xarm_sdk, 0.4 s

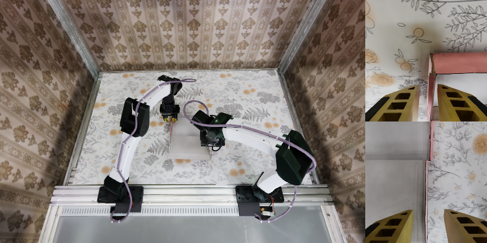R 210 -98 105, 22 0 -98, -3 -100 -1, 33. L 374 90 27, -24 -3 -97, -3 -100 4, 16. Camera -169 0 946, 50 3 -86, 0 -100 -3
right.set_servo_cartesian([210.2, -98.3, 104.8, -179.6, -12.4, -1.6])
right.set_gripper_position(301)
left.set_servo_cartesian([373.6, 90.4, 27.0, 177.7, 13.8, -2.1])
left.set_gripper_position(146)

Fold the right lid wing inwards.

right.set_servo_cartesian([232.4, -97.3, 103.6, -182.0, -17.3, 0.8])
right.set_gripper_position(307)
left.set_servo_cartesian([372.5, 91.3, 24.0, 177.9, 14.3, -2.1])
left.set_gripper_position(149)
